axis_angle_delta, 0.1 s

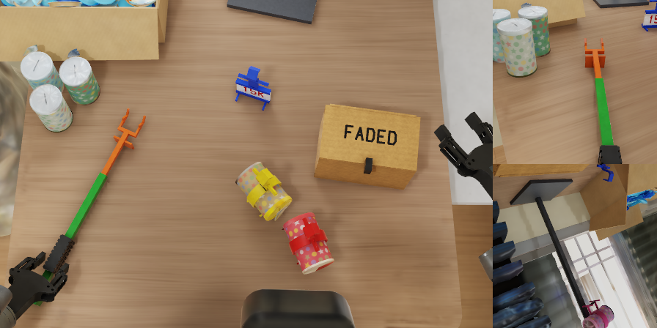R 398 -260 351, 86 51 -3, -46 80 38, 62. L 248 402 63, 71 -35 -61, -43 -90 2, 42. Camera -6 51 1324, 34 0 -94, 1 -100 0

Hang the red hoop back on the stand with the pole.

right position: 0.0 0.0 0.0; rotation: -0.27 -0.83 0.49 0.1; gripper: 6.2
left position: -0.6 0.7 -0.2; rotation: -0.29 -0.92 0.27 1.6; gripper: 4.2
